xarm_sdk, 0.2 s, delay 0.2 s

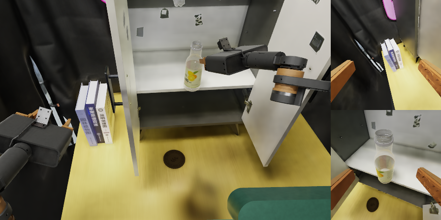R 558 -11 519, 79 39 -48, 44 -90 -1, 72. L 353 438 472, 93 0 -37, -12 -94 -32, 72. Camera -65 163 927, 70 -3 -72, -3 -100 1
right.set_servo_cartesian([557.6, -10.9, 518.9, -179.2, -61.5, 25.2])
right.set_gripper_position(850)
left.set_servo_cartesian([353.3, 438.2, 472.3, -139.3, -60.7, -44.5])
left.set_gripper_position(850)

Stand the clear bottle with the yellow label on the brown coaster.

right.set_servo_cartesian([594.4, 7.0, 498.7, -178.9, -61.3, 25.4])
right.set_gripper_position(841)
left.set_servo_cartesian([353.2, 438.4, 472.2, -139.3, -60.7, -44.4])
